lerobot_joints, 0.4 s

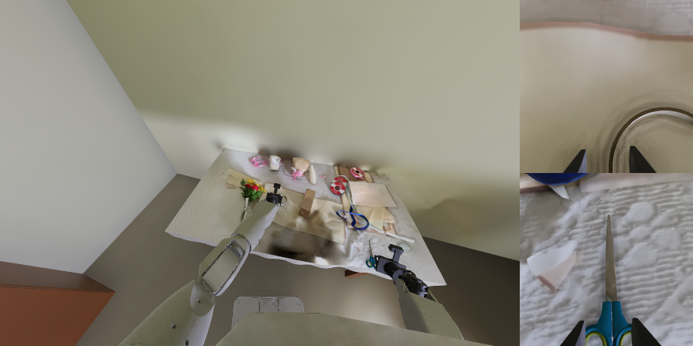R joints 34 -16 -24 99 -25 -34 1, 322 -542 75, 60 -22 -77, -34 -94 1, 29. L joints 29 0 -42 -41 30 20 -11, 713 -48 28, 67 -22 -71, -30 -95 1, 27. Torso joints -135. Base. Camera 158 60 909, 66 0 -75, 1 -100 0
{"right_j1.pos": 33.6, "right_j2.pos": -15.5, "right_j3.pos": -23.9, "right_j4.pos": 99.4, "right_j5.pos": -25.1, "right_j6.pos": -34.3, "right_j7.pos": 1.2, "right_grip.pos": 33, "left_j1.pos": 28.9, "left_j2.pos": 0.1, "left_j3.pos": -41.8, "left_j4.pos": -41.3, "left_j5.pos": 29.7, "left_j6.pos": 19.7, "left_j7.pos": -10.8, "left_grip.pos": 30, "t1.pos": -135.0, "forward.pos": 0.0, "left.pos": 0.0, "turn_left.pos": 0.0}

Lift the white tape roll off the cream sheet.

{"right_j1.pos": 33.6, "right_j2.pos": -15.5, "right_j3.pos": -23.9, "right_j4.pos": 99.4, "right_j5.pos": -25.1, "right_j6.pos": -34.3, "right_j7.pos": 1.2, "right_grip.pos": 33, "left_j1.pos": 30.2, "left_j2.pos": -0.5, "left_j3.pos": -43.7, "left_j4.pos": -38.1, "left_j5.pos": 30.8, "left_j6.pos": 17.7, "left_j7.pos": -10.3, "left_grip.pos": 30, "t1.pos": -135.0, "forward.pos": -0.3, "left.pos": 0.0, "turn_left.pos": 0.0}
